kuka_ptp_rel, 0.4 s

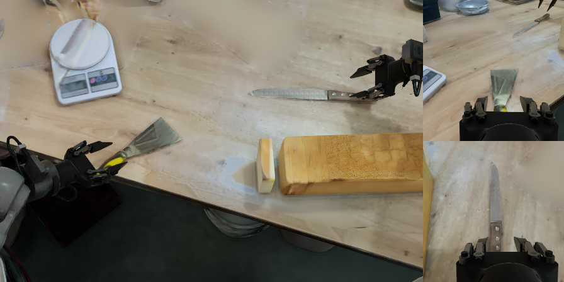R joints 24 49 -76 24 43 17 -77, 676 -379 61, 19 48 -86, 98 -11 16, 49. L joints 38 -31 3 -97 -37 27 36, 530 184 58, 48 -66 -57, -81 -59 -1, 60. Camera 114 -14 1191, 36 -2 -93, -4 -100 0

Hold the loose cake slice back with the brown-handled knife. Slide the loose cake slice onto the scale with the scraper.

R: PTP_REL {A1 -1.22, A2 -0.01, A3 -0.74, A4 2.92, A5 0.13, A6 -1.34, A7 3.43}
R: GRIP(47.4)
L: PTP_REL {A1 -1.65, A2 -3.51, A3 2.51, A4 4.22, A5 2.58, A6 -1.72, A7 0.15}
L: GRIP(58.3)
